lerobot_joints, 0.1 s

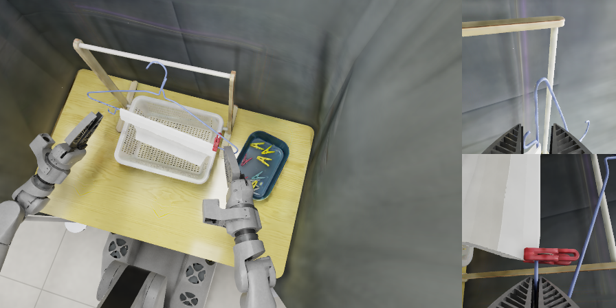R joints -99 -52 29 -137 -23 2 21, 497 -225 367, 84 44 -32, 38 -5 92, 3. L joints 80 12 -12 -105 -88 30 -40, 484 175 355, 83 -45 34, -38 1 93, 28. Camera 299 -293 1247, 21 6 -97, 29 -96 0
{"right_j1.pos": -98.6, "right_j2.pos": -51.5, "right_j3.pos": 29.0, "right_j4.pos": -136.9, "right_j5.pos": -22.9, "right_j6.pos": 1.7, "right_j7.pos": 21.3, "right_grip.pos": 3, "left_j1.pos": 80.1, "left_j2.pos": 11.9, "left_j3.pos": -11.9, "left_j4.pos": -105.3, "left_j5.pos": -87.9, "left_j6.pos": 29.7, "left_j7.pos": -40.2, "left_grip.pos": 24}

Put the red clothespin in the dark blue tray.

{"right_j1.pos": -98.6, "right_j2.pos": -51.5, "right_j3.pos": 29.0, "right_j4.pos": -136.9, "right_j5.pos": -22.9, "right_j6.pos": 1.7, "right_j7.pos": 21.3, "right_grip.pos": 0, "left_j1.pos": 80.1, "left_j2.pos": 16.6, "left_j3.pos": -12.3, "left_j4.pos": -109.8, "left_j5.pos": -84.6, "left_j6.pos": 31.4, "left_j7.pos": -39.4, "left_grip.pos": 25}
